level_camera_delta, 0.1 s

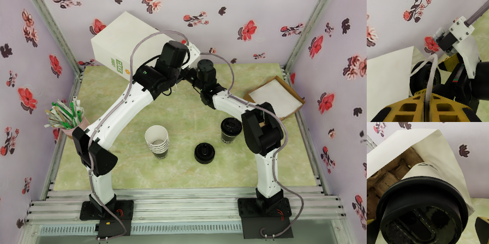R -43 698 699, -71 5 71, 60 58 56, 92. L -26 599 614, 13 47 87, 69 59 -42, 3. Camera 965, 0 86 51, 100 0 0

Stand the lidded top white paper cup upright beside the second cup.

R500501497500500500501 L500500500500500500497
